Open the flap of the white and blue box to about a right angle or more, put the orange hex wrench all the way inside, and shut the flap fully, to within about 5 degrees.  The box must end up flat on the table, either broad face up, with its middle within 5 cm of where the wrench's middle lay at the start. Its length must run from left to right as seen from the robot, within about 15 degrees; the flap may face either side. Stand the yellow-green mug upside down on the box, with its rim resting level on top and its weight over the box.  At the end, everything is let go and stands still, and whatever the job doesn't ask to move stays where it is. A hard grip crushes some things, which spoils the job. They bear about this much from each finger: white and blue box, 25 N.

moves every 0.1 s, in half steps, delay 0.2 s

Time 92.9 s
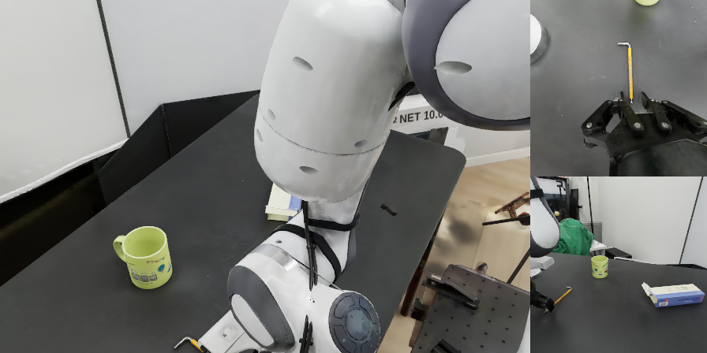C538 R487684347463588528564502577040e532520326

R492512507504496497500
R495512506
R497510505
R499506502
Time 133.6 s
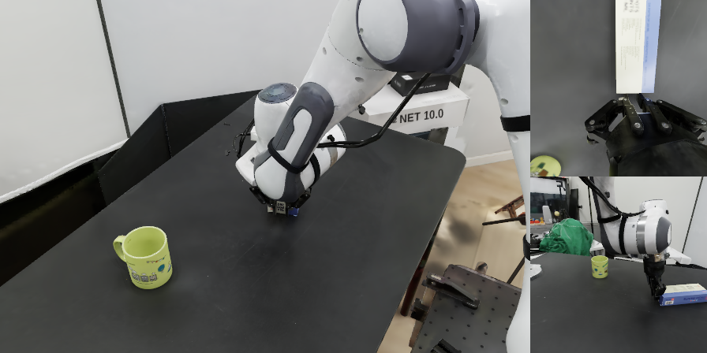C538 R505683448505598519598499482024e545537369

R499502506
R503498504
R502498501
hold
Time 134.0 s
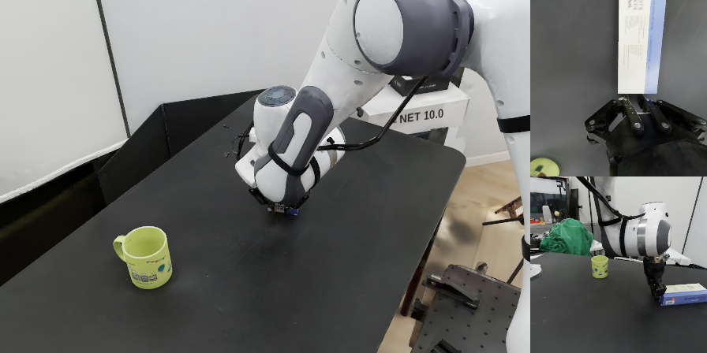C538 R505684449504598520598500482024e544538370

hold
hold
hold
hold
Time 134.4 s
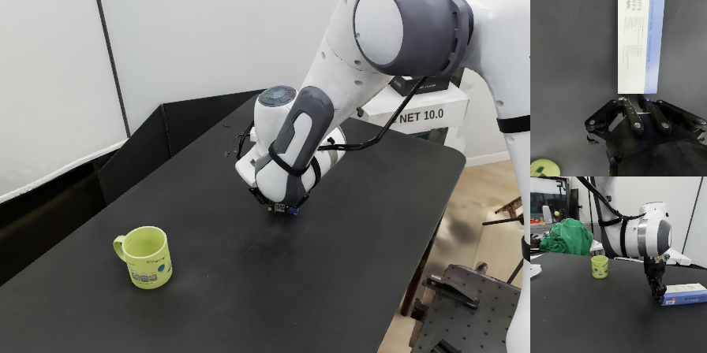C538 R505684450504598520598500481024e544538370

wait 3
R500458482503500499517
R499418469504500500517
R506392492507500499515
R517376515505500498506
R529404542
